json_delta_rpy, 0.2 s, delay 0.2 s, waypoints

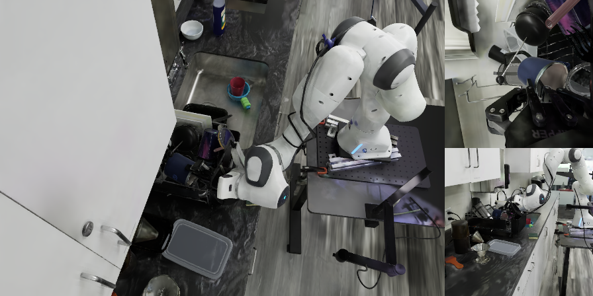R 636 301 208, 87 -34 -37, -34 15 -93, 15. Camera 472 771 1187, 6 -50 -86, -99 -12 0

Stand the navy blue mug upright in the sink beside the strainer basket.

{"arm": {"position": {"x": -1.7, "y": -1.3, "z": -1.9}, "rotation": {"roll": 0.0, "pitch": 0.4, "yaw": 0.1}, "grip": 0.00}}
